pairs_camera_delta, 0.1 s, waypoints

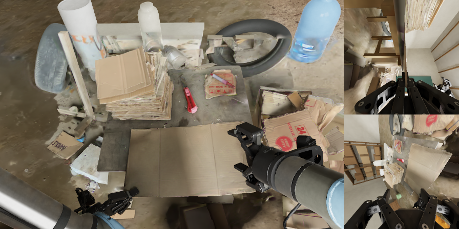R 152 83 656, -37 -16 91, 23 94 26, 88. L -126 267 913, 84 -47 28, -10 -63 -77, 4. Camera 864, -10 -63 -77

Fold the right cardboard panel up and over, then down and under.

R: position x=+0 y=+0 z=+1 rotation rx=-0.1 ry=+0.2 rz=-0.3 grip=-1 | L: position x=+1 y=+0 z=+0 rotation rx=-0.1 ry=+0.1 rz=+0.0 grip=-3
